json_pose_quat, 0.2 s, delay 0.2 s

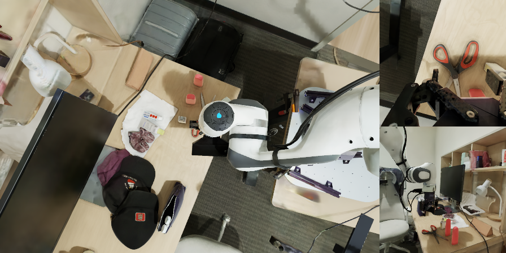R 492 84 129, -1 0 -100, 98 19 -1, 76. Camera 543 169 1006, 2 -8 -100, -97 -24 0
{"arm": {"position": [0.492, 0.084, 0.129], "rotation": [0.003, -0.637, -0.771, 0.002], "gripper": 0.076}}

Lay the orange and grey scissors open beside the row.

{"done": true}
